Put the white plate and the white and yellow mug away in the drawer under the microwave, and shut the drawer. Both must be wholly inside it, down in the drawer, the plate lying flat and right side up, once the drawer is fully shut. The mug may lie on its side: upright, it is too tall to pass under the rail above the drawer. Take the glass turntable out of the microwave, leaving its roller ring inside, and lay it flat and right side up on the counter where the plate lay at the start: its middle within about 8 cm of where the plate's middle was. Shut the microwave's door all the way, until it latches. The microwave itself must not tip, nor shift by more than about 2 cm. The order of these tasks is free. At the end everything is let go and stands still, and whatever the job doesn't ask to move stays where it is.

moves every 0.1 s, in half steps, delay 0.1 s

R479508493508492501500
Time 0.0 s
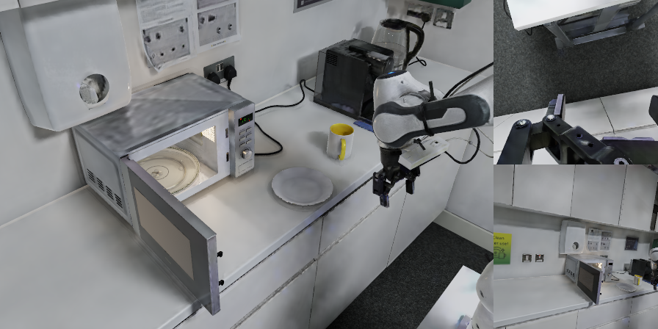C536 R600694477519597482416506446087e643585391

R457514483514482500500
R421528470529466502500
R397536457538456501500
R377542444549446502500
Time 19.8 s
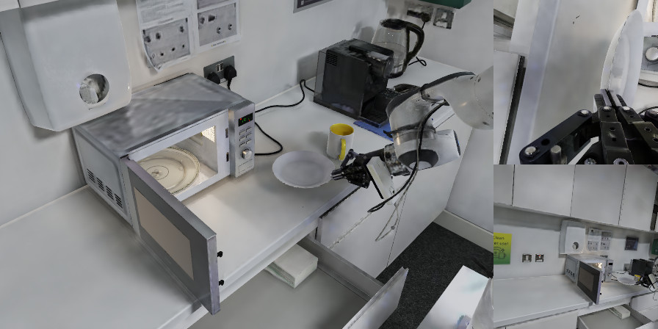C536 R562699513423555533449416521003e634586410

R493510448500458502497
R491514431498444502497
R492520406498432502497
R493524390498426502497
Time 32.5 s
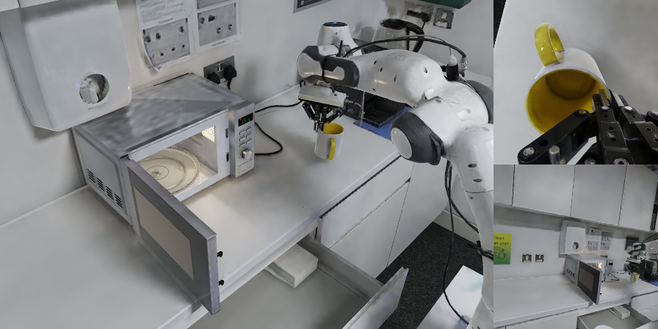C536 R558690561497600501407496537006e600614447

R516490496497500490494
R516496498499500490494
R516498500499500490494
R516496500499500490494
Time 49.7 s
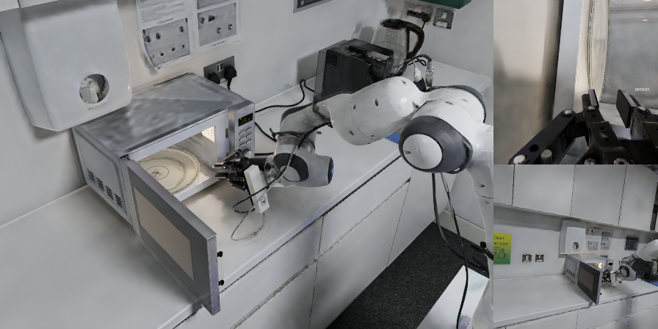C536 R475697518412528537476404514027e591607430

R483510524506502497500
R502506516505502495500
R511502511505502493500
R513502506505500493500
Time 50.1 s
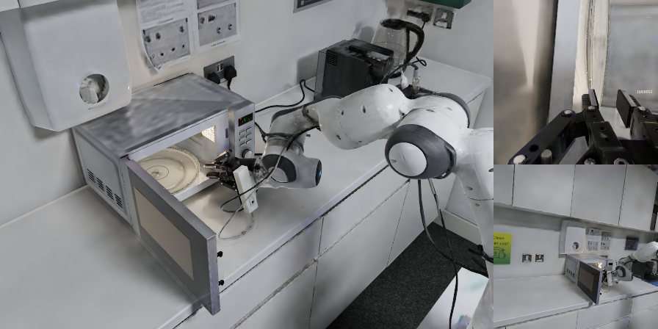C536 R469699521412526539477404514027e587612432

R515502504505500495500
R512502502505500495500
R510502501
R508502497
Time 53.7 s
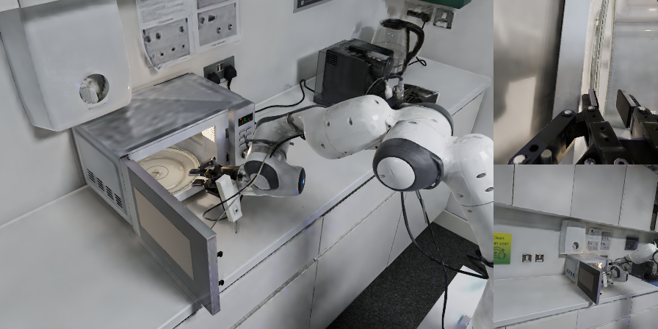C536 R458702515412527539475404511027e581618430

R458500516
R464498517
R468498516
R472498518
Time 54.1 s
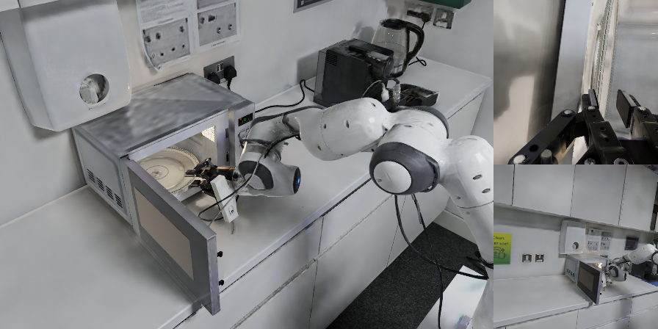C536 R456702515413529539473404511027e579619430

R474498516
R476498515
R480496513498500502473
R485496510498500502473
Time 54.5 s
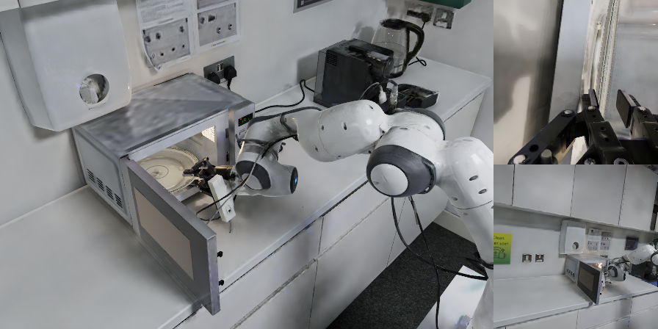C536 R454702516413529540474404511026e578621431

R491492505498500502476
R496486503500500502485
R500482500500498502491
R502484498500498502491
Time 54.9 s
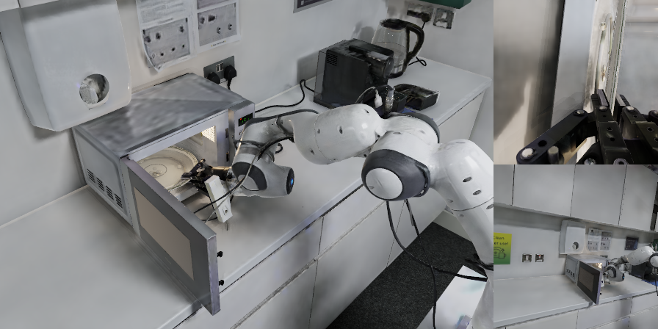C536 R452704517413529540474404512009e577624432

R502484498500498502491
R502484498
R502484498
R504484497
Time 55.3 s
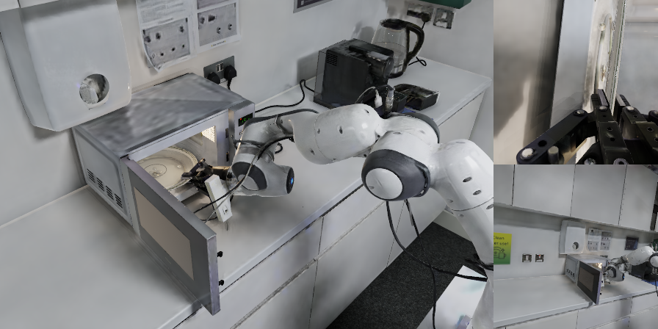C536 R452704517413529540474404512009e577624432

R504486497
R504474499503498506491
R506464499503498508491
R508454499506496511491
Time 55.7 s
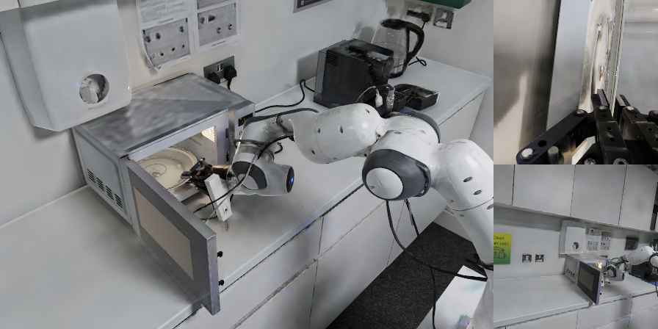C536 R452702517413528540474404512009e577624432

R512448498506494513490
R522444497506488515490
R532438496506482515490
R536440495504478514490
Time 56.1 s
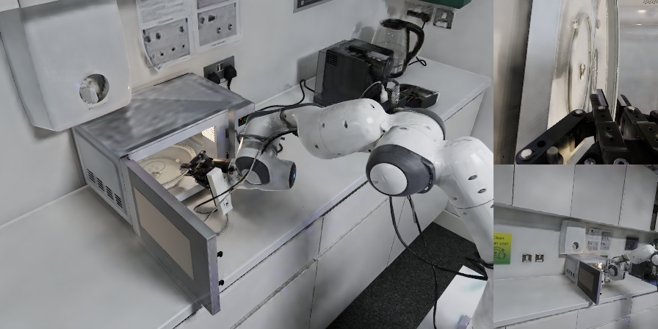C536 R452695518410522537479403508011e579621432

R537444491502478514490
R529458488499484510490
R518470483499490508490
R510482483499494506490
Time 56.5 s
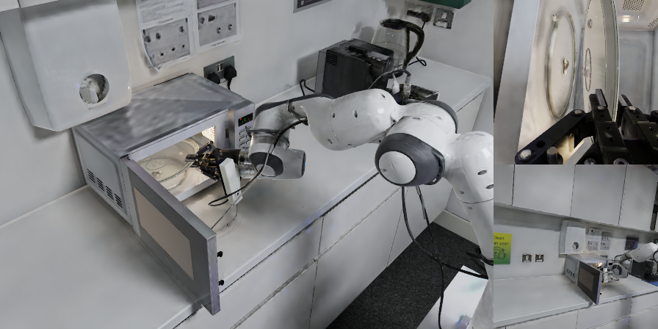C536 R455690520406519530482402504012e583617433

R506486481499496506490
R504488485499496506490
R505488489499498506490
R505486493
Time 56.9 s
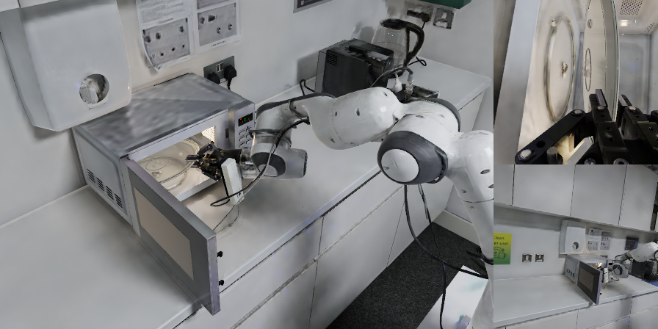C536 R456689518406518528483402504012e584616433

R506488497
R504492499
R502496502
hold
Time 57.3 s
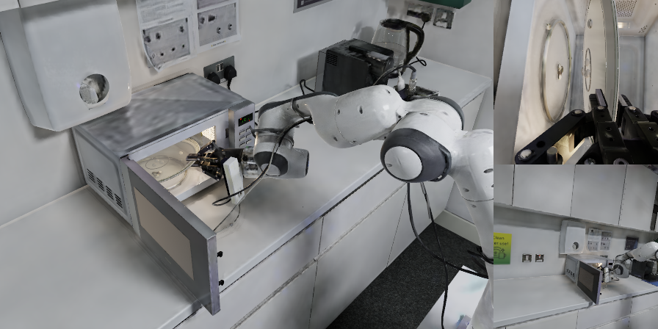C536 R457687517405516527484401505012e585614432

hold
R498502502
R496502503
R497502504
R499502504
R499502504
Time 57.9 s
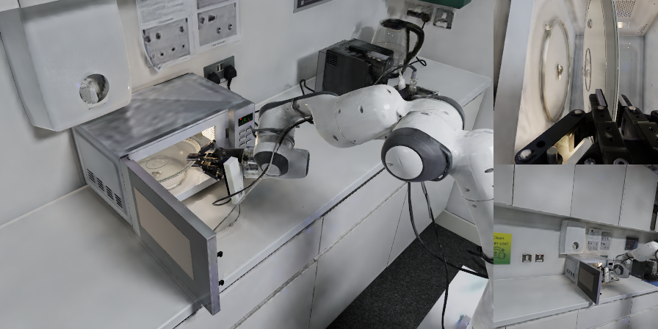C536 R457687517405516528485401505012e585614432

R498502502
R498502502
R516502486
R534502471502498500490
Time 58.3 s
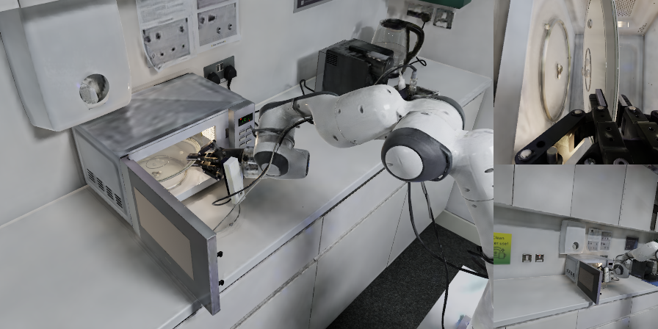C536 R457687517405516528485401505012e586614432

R561500445500494500490
R585494426500492500490
R603486412500492500490
R614482402500492500490
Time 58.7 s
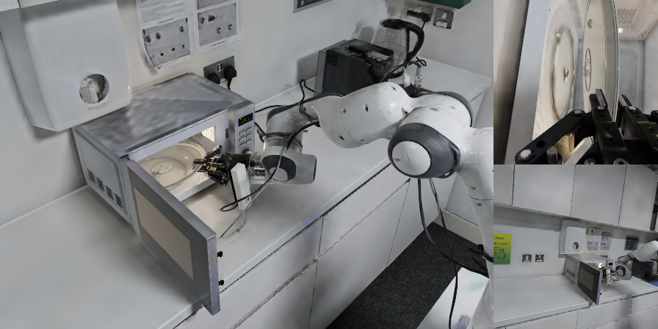C536 R463689512405516526485401504012e589610430

R621480397500492500490
R625480397498492500490
R636482401498492500490
R643484406500492500490
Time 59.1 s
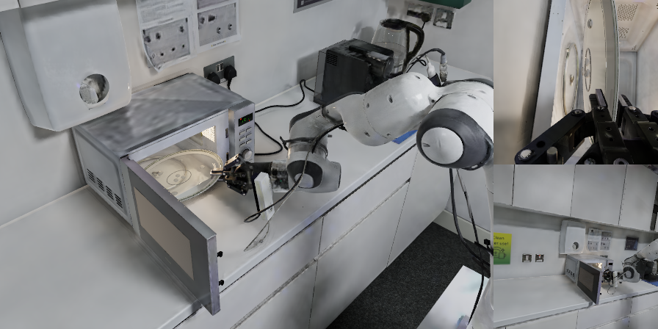C536 R475689502404516523484401503012e597601425

R656488415500490500490
R667488423500490500490
R676490440500490502490
R679488450498490502490
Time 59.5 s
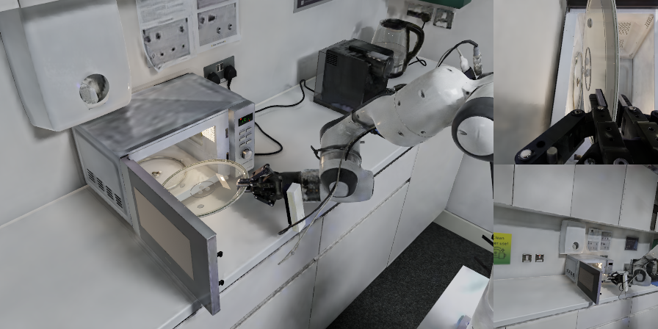C536 R497690490403517520483401503012e610592418

R676486471498492502490
R672486489498492502490
R662486517499494504490
R653486540497496504490
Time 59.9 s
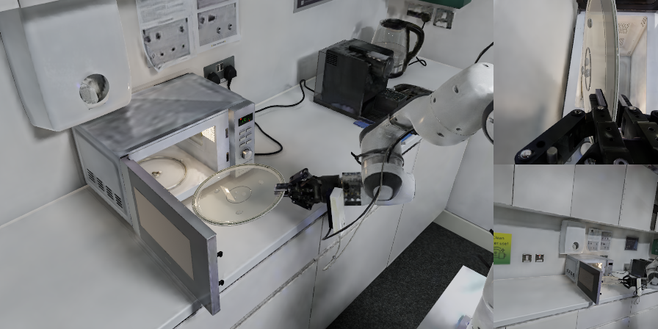C536 R522692488403517517483402501012e622588414

R641488560495498505490
R633492571492500503490
R627494578492500503490
R626500582490498501490
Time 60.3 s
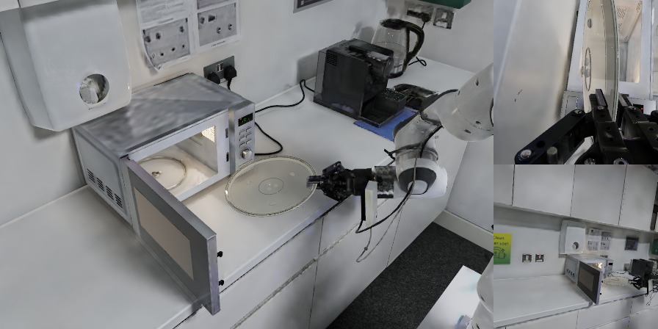C536 R544692498403516519484401499012e628588415

R613514594490498501490
R603524605490498499490
R568544614490500499490
R536560618490500497490
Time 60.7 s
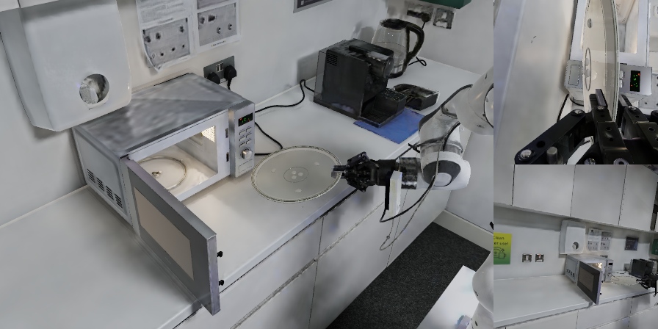C536 R562692510403514522485401499012e629589422

R506570594490498497490
R491572570488496500490
R488562544488496502490
R490550528490498501490
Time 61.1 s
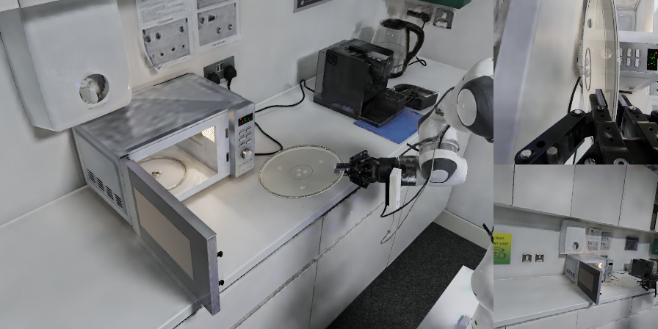C536 R565700522404516523484401500012e625595434

R494530519492498501490
R498514514
R500502512496498503521
R499498510496500503521
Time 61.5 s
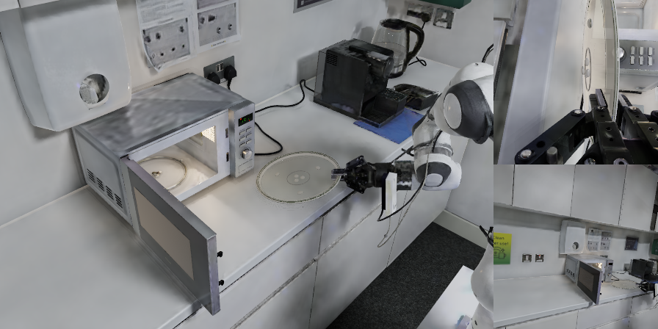C536 R564706524404516522484401502012e622599439

R501498510496500503521
R505510505496500497513
R504514503494500497505
R504516501493500495500
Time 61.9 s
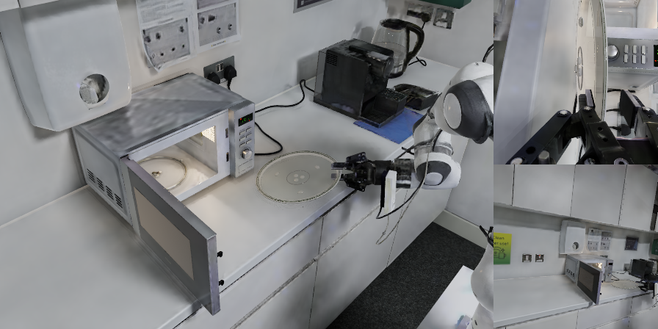C536 R564703525403513522486401501034e622599439

R504516501493500495500
R504514501495498495500
R502512502
R502508500
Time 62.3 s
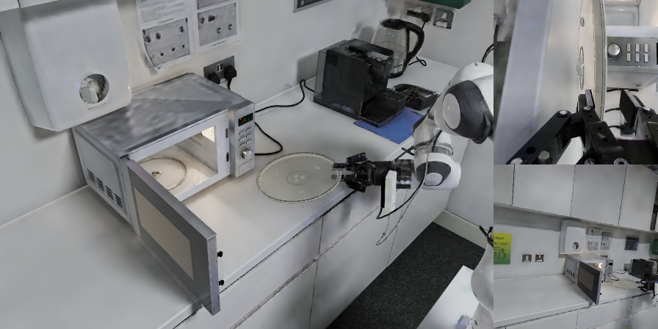C536 R564704525403514522486401503034e622599439

R502504498
R500502498
R500506498499500492500
R500510498498500484500
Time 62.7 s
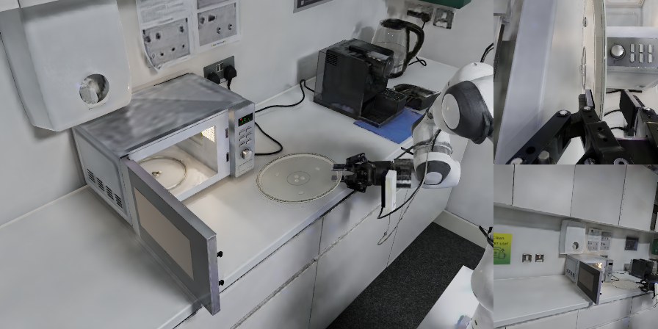C536 R565706525404516521484401504034e621599440

R497512496495500476500
R493508495494500473500
R491502493494500471500
R491500491494500471500
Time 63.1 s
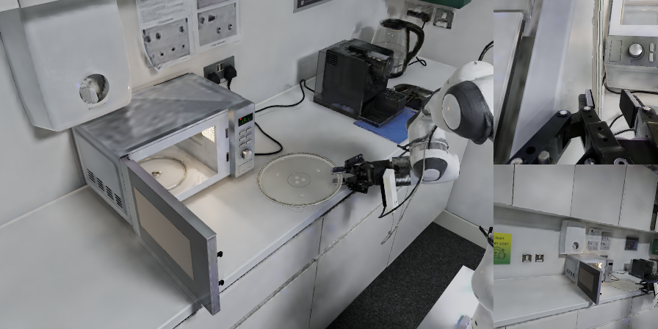C536 R565710526406528520473404506034e621598438

R490502489494500471500
R492504489494500473500
R498504486495500474500
R504504485495500478500
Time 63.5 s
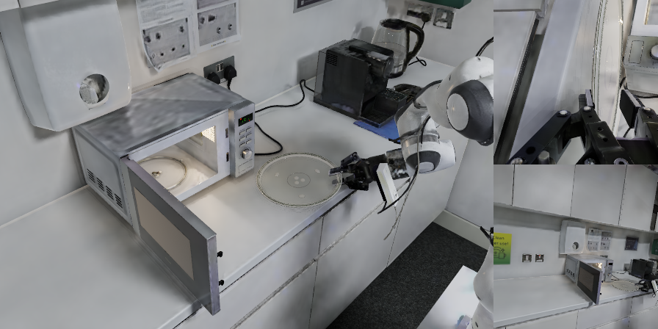C536 R565711527411541519460409509034e621596434

R516500482498500486500
R528498480499500492500
R538496479
R543496474
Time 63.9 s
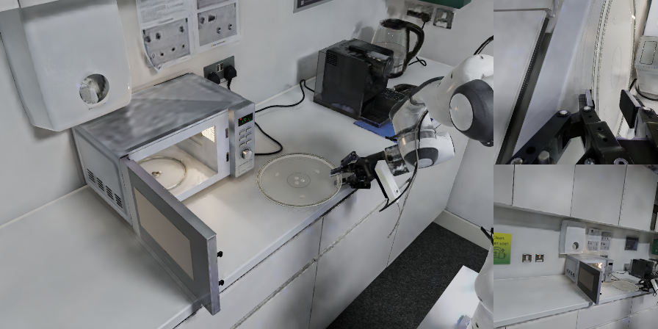C536 R567712527415550518451413510034e621595432

R548476469497500496500
R552454465497500492500
R548440463497500490500
R541438462497500490500
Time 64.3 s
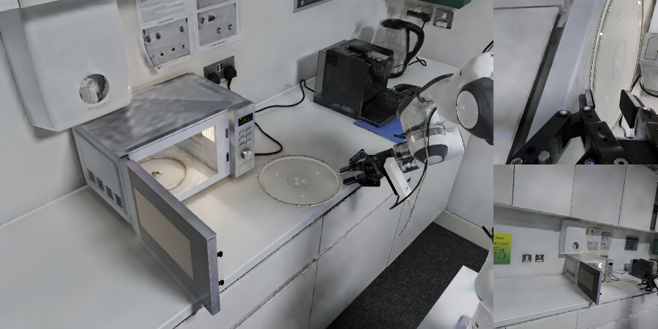C536 R574710527417553518448415511034e624593429

R525458462497500494500
R513480464
R506502467
R502514469
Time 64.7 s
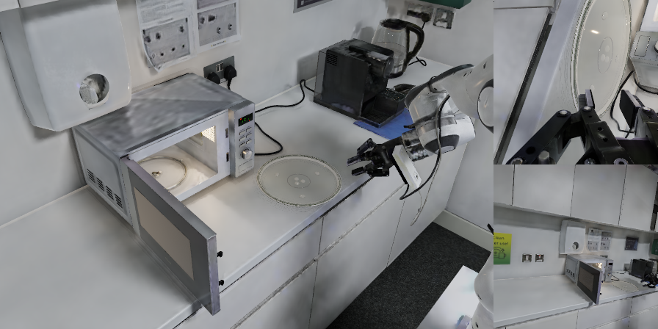C536 R578701526419555518446417511034e629590422

R501518474
R501516476
R499510478
R498504484
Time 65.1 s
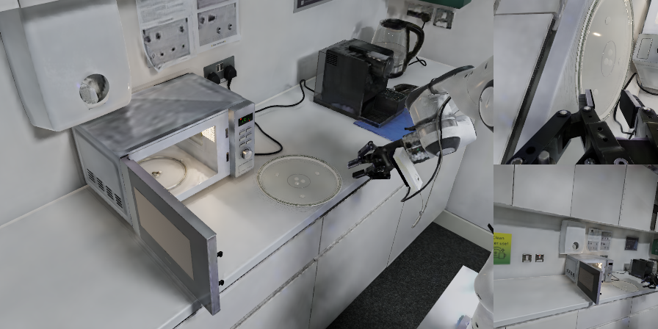C536 R578703524419556518446417513034e629589422

R497498490
R497496496
hold
hold
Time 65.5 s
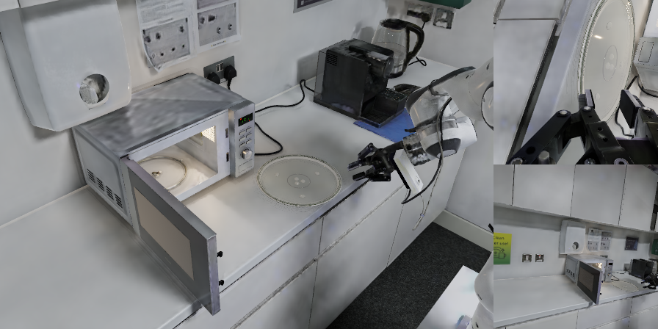C536 R578703522419556517445417513034e630589421

hold
hold
hold
hold
hold
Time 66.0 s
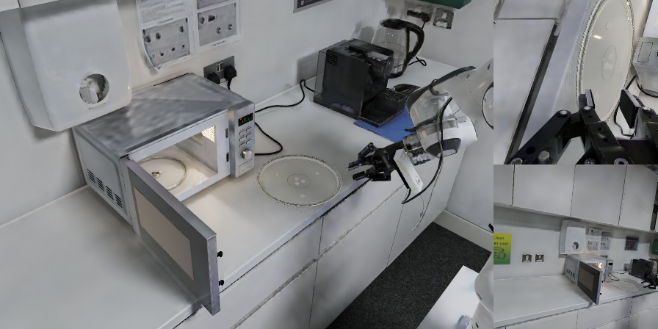C536 R578703522419556517445417512034e630589420

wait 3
R483490492499500490500
R467476482500500482500
R433448465497498466491
R406418446494498458491
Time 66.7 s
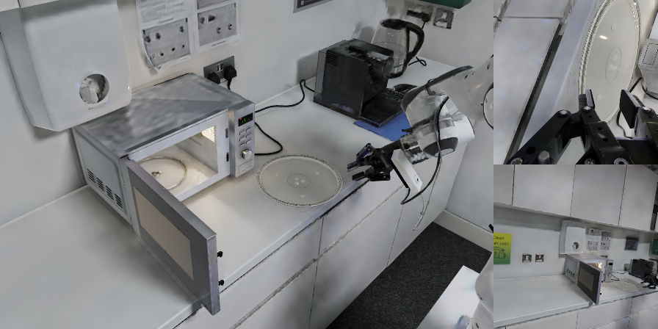C536 R576703521423561517440421511033e630588418

R390396434493498450487
R416408445495502464493
R422412444497504464495
R456444457496506472500
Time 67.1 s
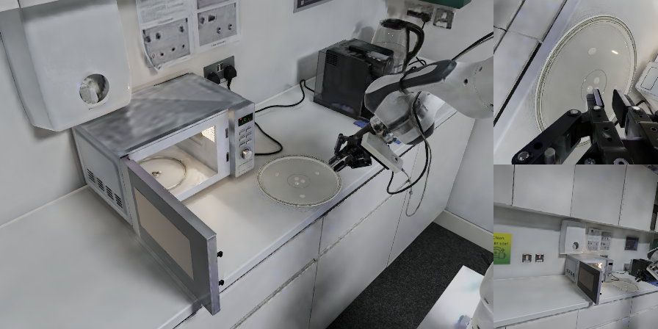C536 R561690514439578513422438509018e633586407

R441442447493504463494
R419430436492504453494
R398416417491502447490
R388410404491502445495
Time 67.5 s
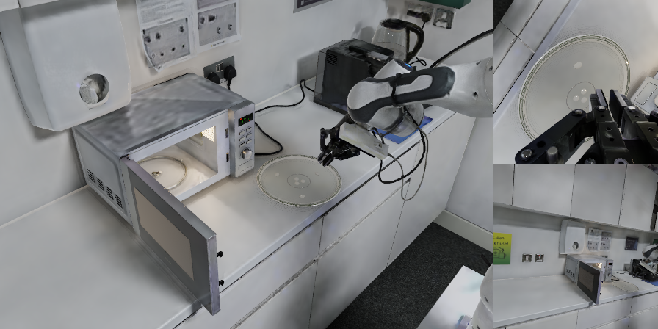C536 R550681505457589513411455507011e635585401

R397418391491504449492
R408430385494506452500
R417446374495506460494
R423460365495506464500
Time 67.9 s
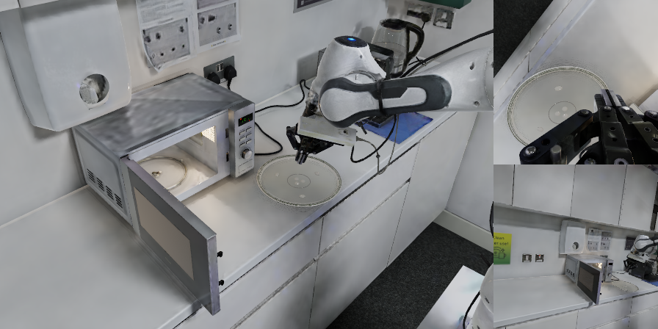C536 R532668487479597512403478505002e632585397

R432476354496506472500
R439486349497506480500
R447494342498506486500
R456498338500506488500
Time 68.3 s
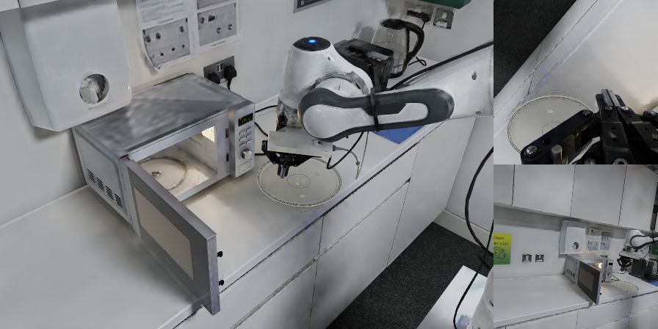C536 R520663464489599512401489504000e630585394

R462496334501504490500
R465496331503504492500
R468498333503506492500
R468498333503506492500
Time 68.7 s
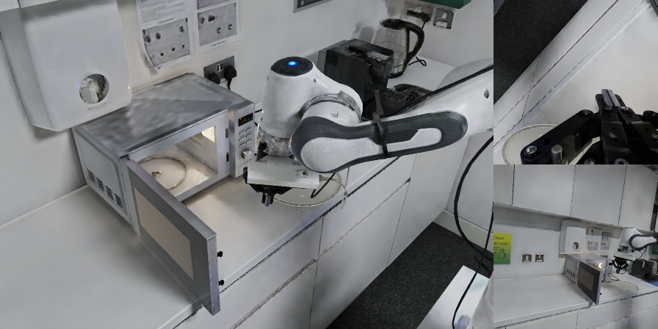C536 R510663437491599514400490502000e631585390

R462498338503506492500
R453496343505506491500
R433498358507506491500
R412502370507508491500
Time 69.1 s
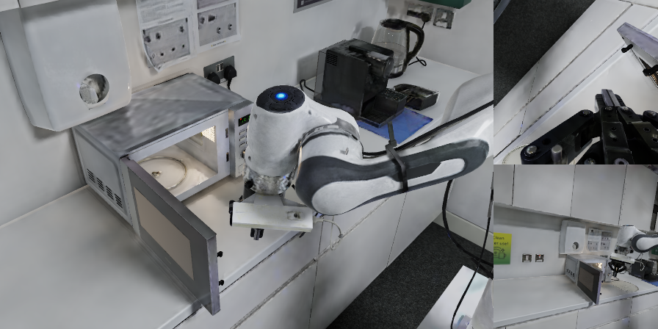C536 R505662414491598517400491500000e630585387

R391506391509508491500
R375508408509510489500
R361510442509510489500
R353514469507512489500
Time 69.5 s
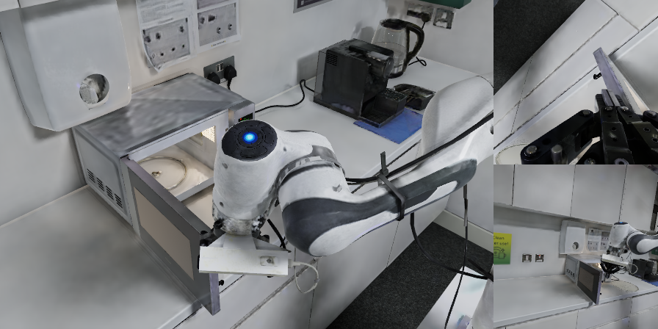C536 R491660393491596528400491498000e617588392

R365516520505512489500
R381518558502512488500
R415516588500512488500
R445512600503510490500
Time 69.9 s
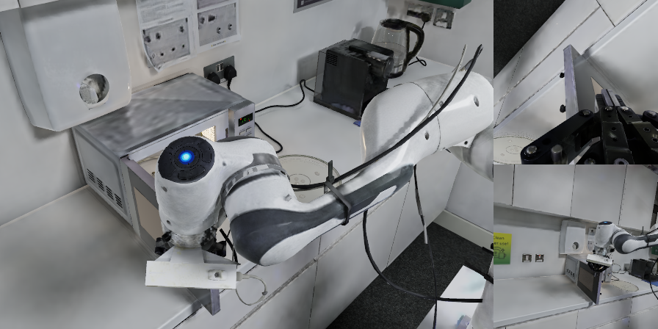C536 R473661395492594534400492499000e597595399

R490508590501506490500
R524504577501502492500
R558502575503498492500
R581502576505496493500
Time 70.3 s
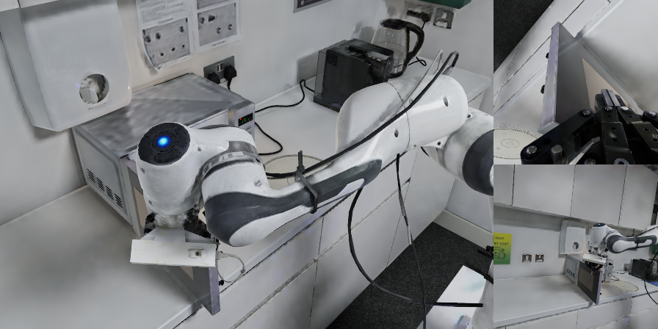C536 R468662407494593535400494501000e592598402

R603504589507490495500
R620506601510486497500
R628506616512484498500
R634508625514482498500
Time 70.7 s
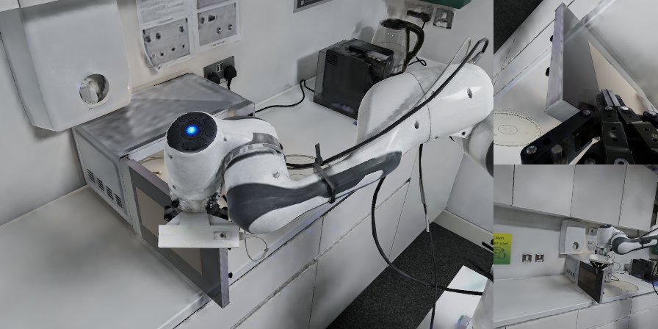C536 R477661419492592539400494493000e602593401

R629508632514482500500
R621510633514482500500
R607510635514482502500
R595510635512482502500
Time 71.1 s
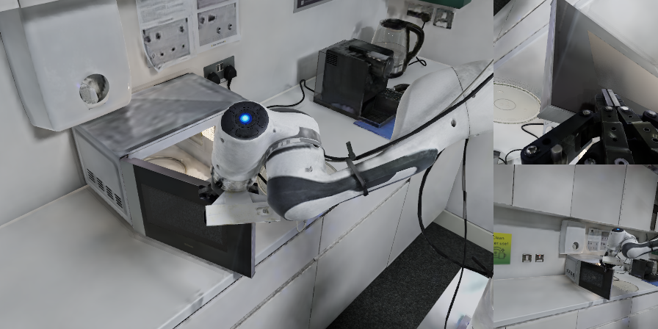C536 R490661438486588546402494482000e618587396

R579510637512480502500
R567510638512480502500
R551508642512480502500
R540508646513480504500
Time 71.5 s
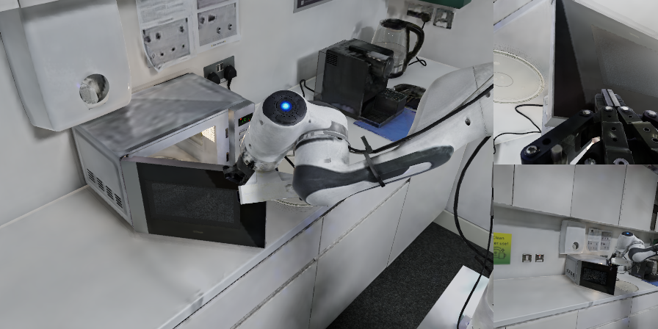C536 R499661458478584550405493471000e626585393

R526508646513478504500
R514510647513478504500
R497512648513478504500
R482516650513480504500
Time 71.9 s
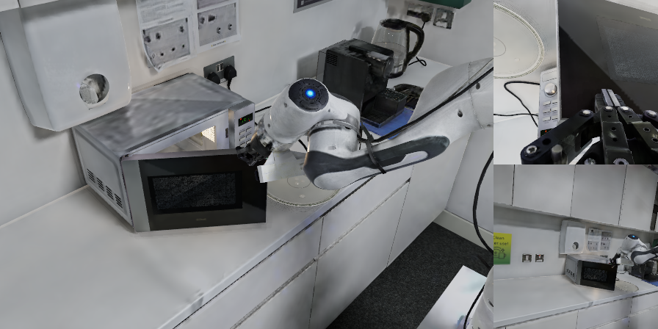C536 R502660479469579553409491459000e626585397

R466518650511480505500
R452516652511480505500
R444514641509482505500
R443514629508484503500
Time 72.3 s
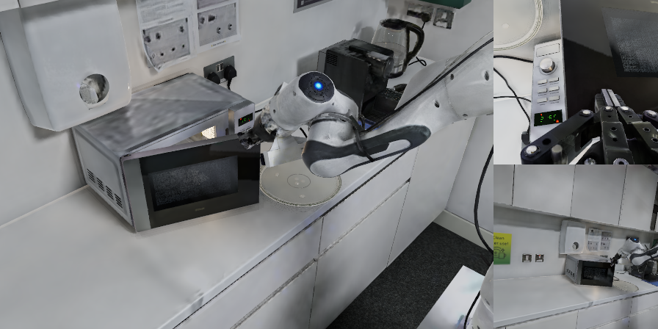C536 R499661498460574555415491449000e621587405

R444514608506486503500
R446512594504488503500
R453512583503492504500
R456512577
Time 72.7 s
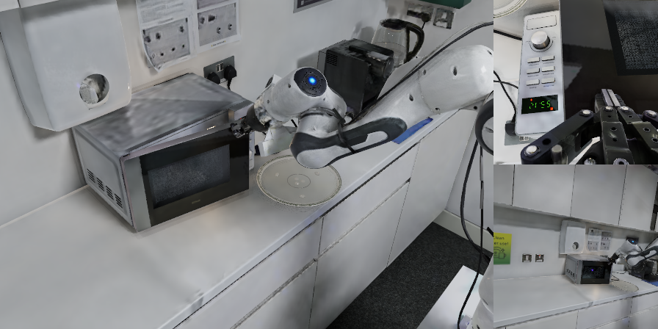C536 R493661510454570555419492442000e615590414

R461512568
R464512559
R467512555
R471514552
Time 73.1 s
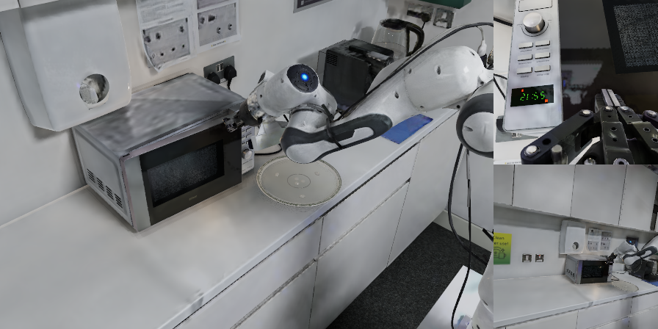C536 R487661518451568555421492440000e610593420

R473514552
R474516550
R478516545
R481516543
